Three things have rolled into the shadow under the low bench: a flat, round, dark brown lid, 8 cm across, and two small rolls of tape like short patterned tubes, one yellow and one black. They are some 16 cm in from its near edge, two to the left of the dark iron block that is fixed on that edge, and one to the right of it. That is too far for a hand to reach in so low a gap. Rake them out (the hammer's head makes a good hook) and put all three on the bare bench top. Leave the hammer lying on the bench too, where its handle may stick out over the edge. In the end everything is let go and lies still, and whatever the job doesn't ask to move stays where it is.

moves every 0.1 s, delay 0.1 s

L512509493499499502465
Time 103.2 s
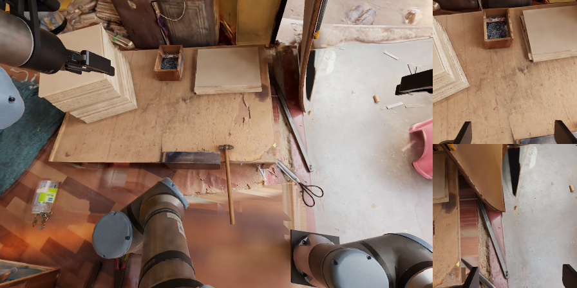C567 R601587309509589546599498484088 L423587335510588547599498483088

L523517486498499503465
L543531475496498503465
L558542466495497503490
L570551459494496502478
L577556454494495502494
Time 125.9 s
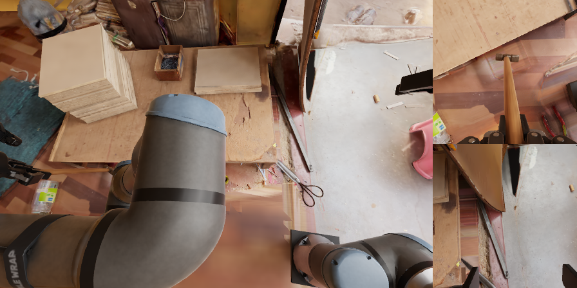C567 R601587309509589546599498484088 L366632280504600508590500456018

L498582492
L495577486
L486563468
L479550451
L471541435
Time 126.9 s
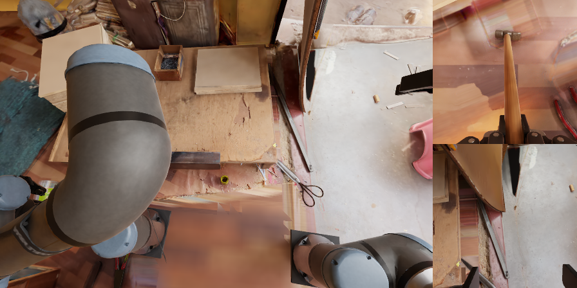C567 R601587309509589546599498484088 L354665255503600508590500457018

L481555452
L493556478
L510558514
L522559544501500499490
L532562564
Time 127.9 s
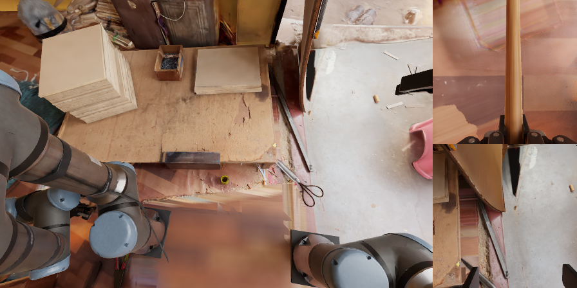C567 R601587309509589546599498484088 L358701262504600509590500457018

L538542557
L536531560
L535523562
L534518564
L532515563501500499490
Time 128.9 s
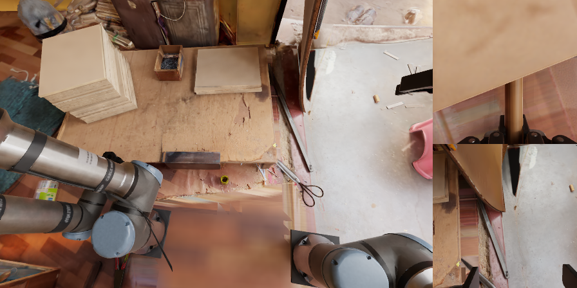C567 R601587309509589546599498484088 L377717296505599512593500462018

L498501490500482500490
L494501477500488500490
L481500462499492500490
L471500452498495500490
L461500444498496500490
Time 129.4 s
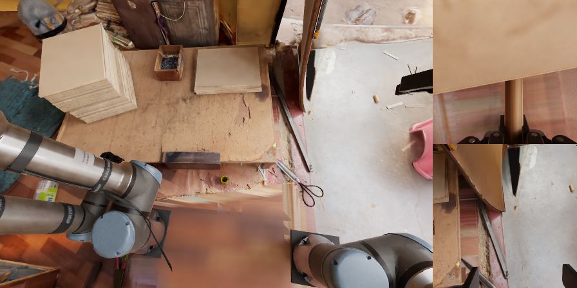C567 R601587309509589546599498484088 L375718292503599512598500479018

L455499438497497500490
L451499435497497501490
L448499433497497501490
L447499433497496501490
L446499433496496501490
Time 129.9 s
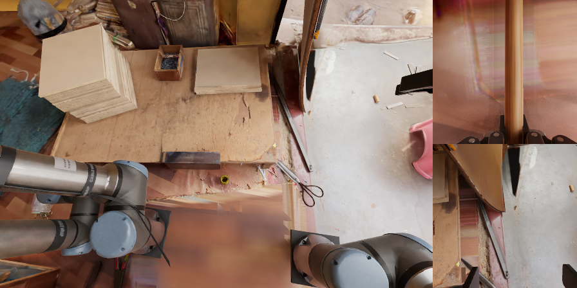C567 R601587309509589546599498484088 L363718275502600510598500482018

L445499433496496500490
L445499433496496500490
L444499434496496500490
L443499434497496500490
L443499435497496501490
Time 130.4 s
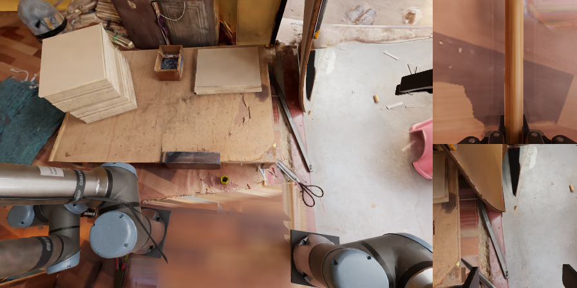C567 R601587309509589546599498484088 L346718256501600506599500487018

L443499435497496501490
L447499440497496500490
L451499444497496500490
L464499459498497500490
L476500472
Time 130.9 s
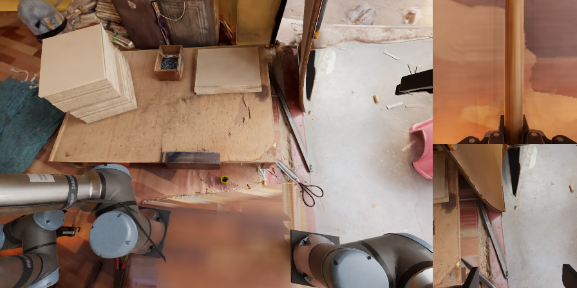C567 R601587309509589546599498484088 L328717236500600503600500491018

L487500484
L494500492
L497500496
hold
hold
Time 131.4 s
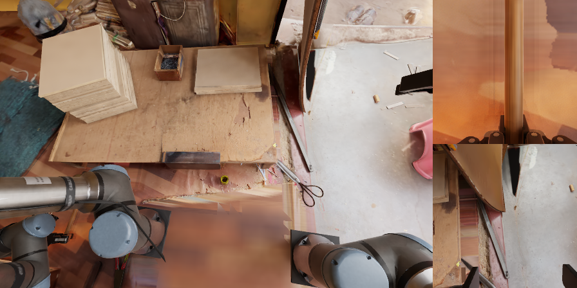C567 R601587309509589546599498484088 L324717233500600502600500492018

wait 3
L514500511
L527499521500501500490
L545497536500502500490
L559495547
L568494556500503500490
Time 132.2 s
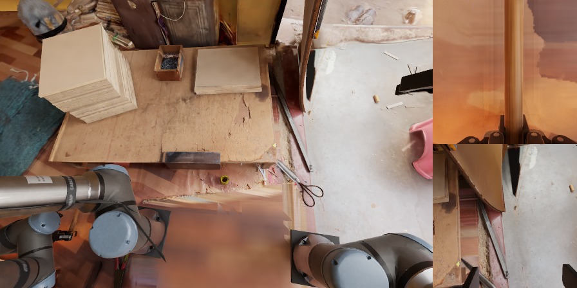C567 R601587309509589546599498484088 L330717236501600502600500492018

L573494561
L571496569501502500490
L567498574503502500490
L555500580504501500490
L545502583505501500490
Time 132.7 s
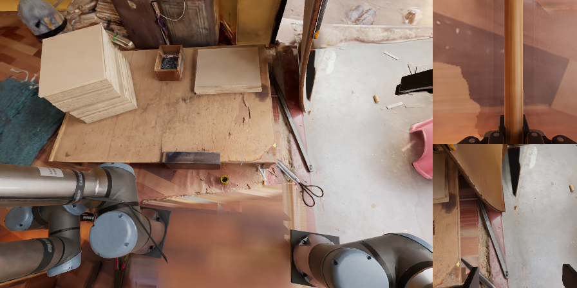C567 R601587309509589546599498484088 L350716255501600503599500489018

L533503581504501500490
L525504579503500500490
L518505576
L513505574
L509504561501493500490
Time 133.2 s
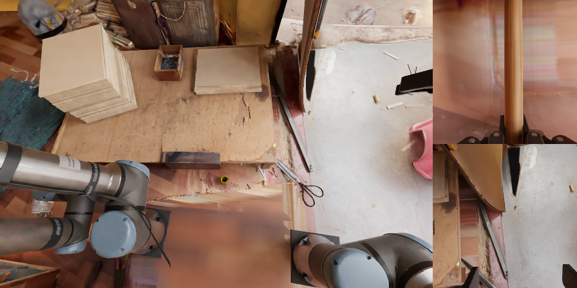C567 R601587309509589546599498484088 L360717281501600506599500489018

L507503549500486500490
L505502527500482500490
L504501508500479500490
L503500487500483500490
L503500473500488500490
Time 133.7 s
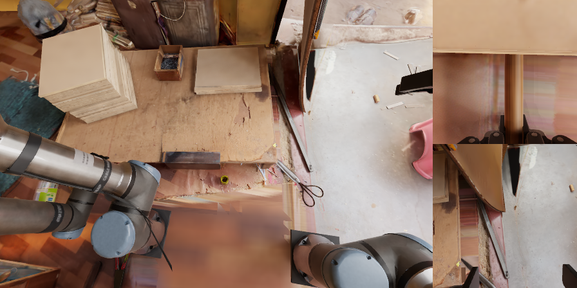C567 R601587309509589546599498484088 L362718291500600506600500501018

L500500454500493500490
L497499440499496500490
L494499429
L492499422498499500490
L491499418
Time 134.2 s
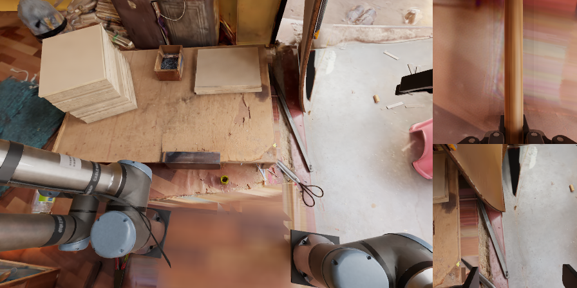C567 R601587309509589546599498484088 L361718277499600506600500510018

L490499417497499500490
L490498416
L490498416497500499490
L490498420
L491498424
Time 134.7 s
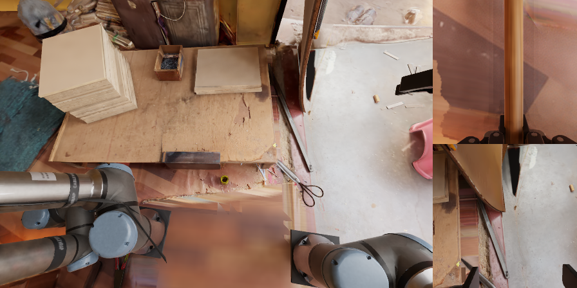C567 R601587309509589546599498484088 L358718252500600503599500510018

L492490444498504500490
L494481464499507500490
L489462488500515500490
L483445507501521500490
L474429524503527500490
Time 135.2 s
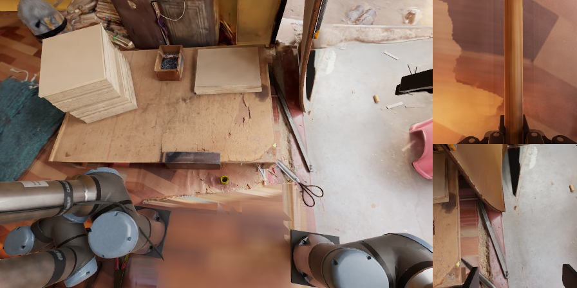C567 R601587309509589546599498484088 L355713237500600502600499504018

L467417536505531500490
L467411549506533500490
L469408559506534499490
L479407567506533499490
L487407572506532498490
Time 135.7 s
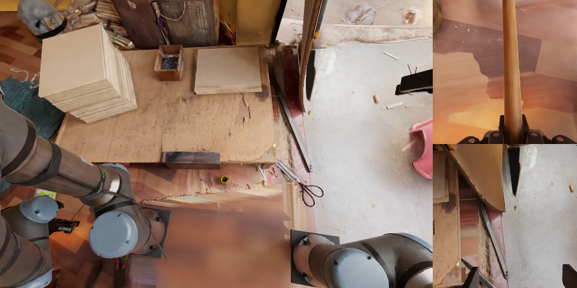C567 R601587309509589546599498484088 L346691248502600506596499474018

L500407574505530498490
L511408574505527498490
L516418566504523498490
L519428558503520499490
L515449541502514499490
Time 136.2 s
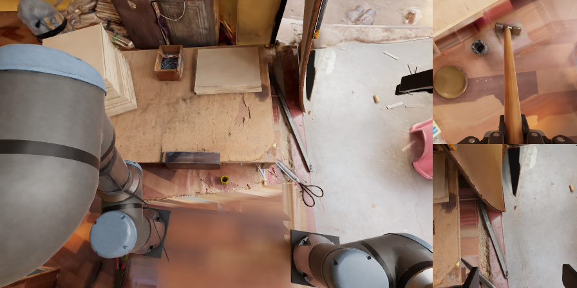C567 R601587309509589546599498484088 L345664269507599510584499446018

L511467527501509500490
L506482515501505500490
L503491508
L501495504
L501497502
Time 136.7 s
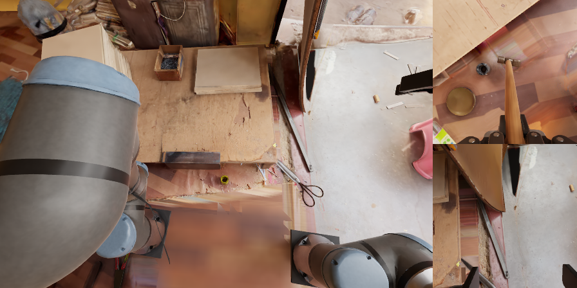C567 R601587309509589546599498484088 L348654277509599511579500438018

L500498501
hold
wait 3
L501485500500501500490
L502468500500503500490
L504441501500506500490
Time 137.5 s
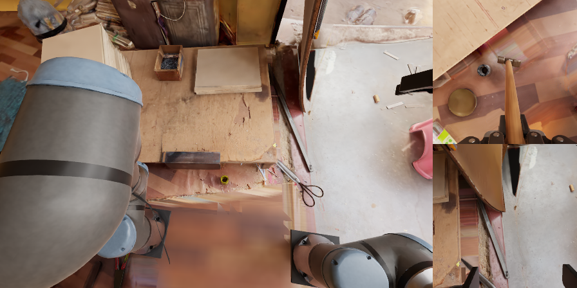C567 R601587309509589546599498484088 L348652277509599511578500438018

L505419502500509500490
L512409507500511500490
L519406512500512500490
L537425527500512499490
L553445541500512499490
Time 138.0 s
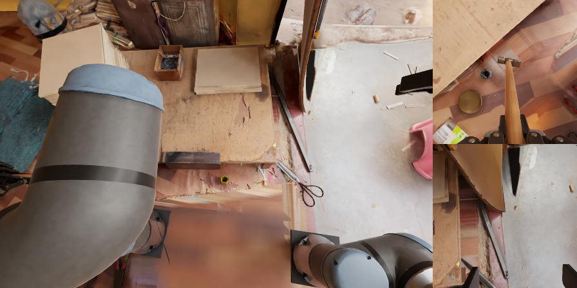C567 R601587309509589546599498484088 L351630279509599510572500431018

L569466554500511499490
L579482563500511499490
L585492568500510500490
L588498570500510500490
L591501571500510499490
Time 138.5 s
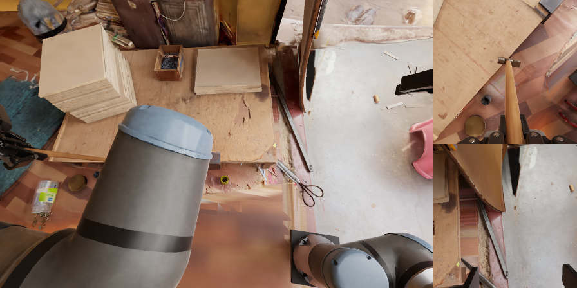C567 R601587309509589546599498484088 L370619295511599509564500423018

L591502571500510499490
L592503572500510499490
L592503572500510499490
L592503572500510499490
L592502573500509500490
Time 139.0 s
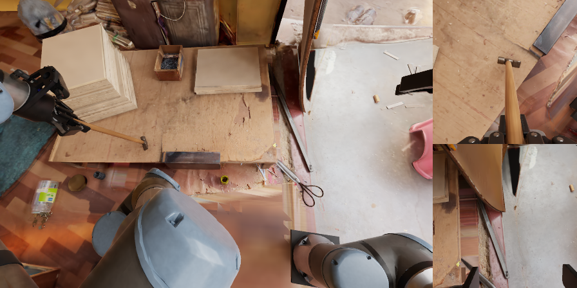C567 R601587309509589546599498484088 L397620316513599508555500417018

L591502572500509500490
L591502572500509500490
L578504562501508500490
L566505553501507499490
L536512532500505499490
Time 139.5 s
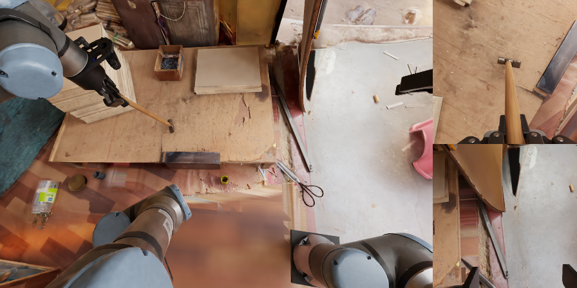C567 R601587309509589546599498484088 L423620337513599507547500412018

L509518514500504500490
L477523493
L452526478
L435530468
L424532462
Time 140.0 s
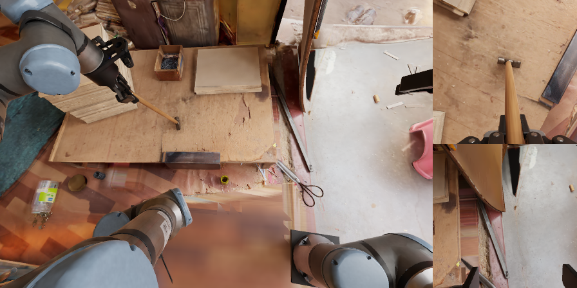C567 R601587309509589546599498484088 L424626340514599507544500410018

L421536459
L419541458
L424550460
L429559462
L439574467498500503490
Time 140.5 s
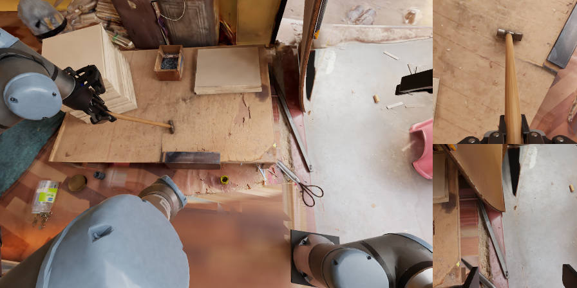C567 R601587309509589546599498484088 L401637329514599507543500410018

L448586471497500506490
L454597474496500508490
L459603476495500509490
L465601479495499509490
L470598481494499509490
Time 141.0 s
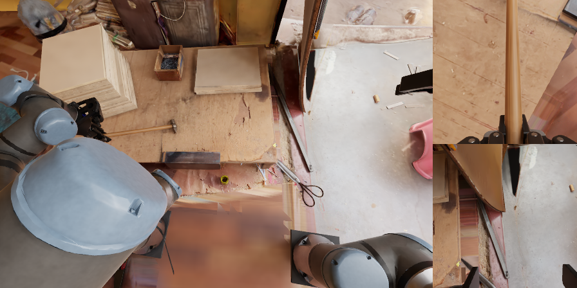C567 R601587309509589546599498484088 L384662322508600504543501410018

L479583486495499507490
L487570490497500505490
L494548493498500503490
L498530496
L500517497
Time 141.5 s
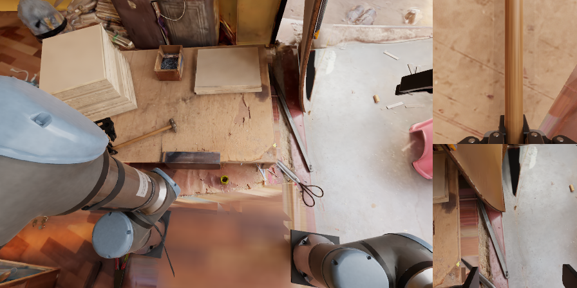C567 R601587309509589546599498484088 L378685318501600500544500410018

L500509498
L500504498
L500503499
L501501499
hold
